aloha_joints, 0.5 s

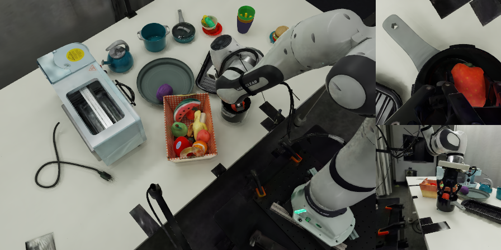R joints -14 11 11 -136 -17 132 -46, 430 -61 70, -26 -18 -95, -82 56 12, 39. Camera 113 469 1059, 35 -29 -89, -65 -76 -1
[-0.251, 0.185, 0.192, -2.381, -0.299, 2.296, -0.811, 0.44]

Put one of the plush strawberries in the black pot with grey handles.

[-0.249, 0.224, 0.179, -2.377, -0.324, 2.323, -0.777, 0.00]
